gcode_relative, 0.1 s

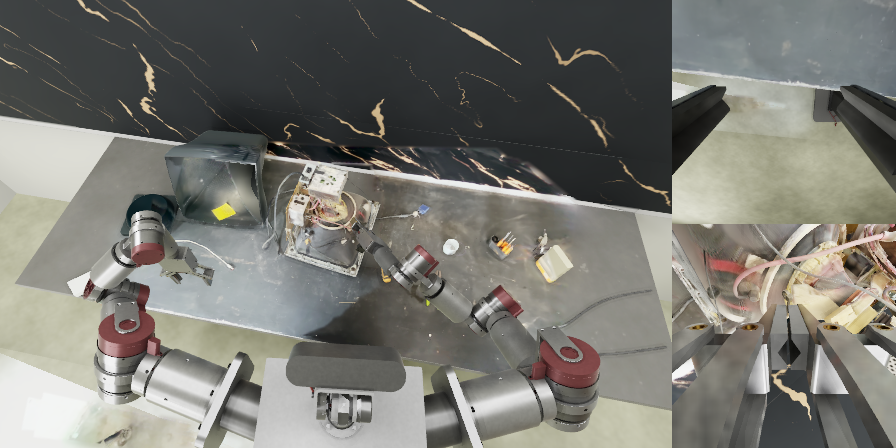R 559 -27 237, 79 34 -51, 7 77 63, 2. L 309 464 241, -2 0 -100, -1 -100 0, 82. Camera -101 10 1308, 52 2 -85, 6 -100 1

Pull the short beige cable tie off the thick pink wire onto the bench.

T1 G91 G1 X-0.1 Y1.1 Z-1.1 A0.0 B0.0 C0.0 S0.0
